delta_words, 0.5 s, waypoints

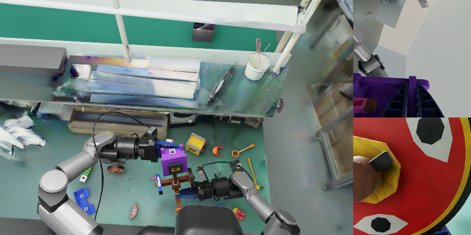R 31 1148 185, -99 -3 -15, -11 82 56, 21. L 19 890 311, 99 -12 -7, -8 -88 46, 13. Camera 1356, 2 89 45, 100 -2 0

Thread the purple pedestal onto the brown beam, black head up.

R tipaway 0 close 15 L right 2 down 36 near 14 tipaway 0 close 13
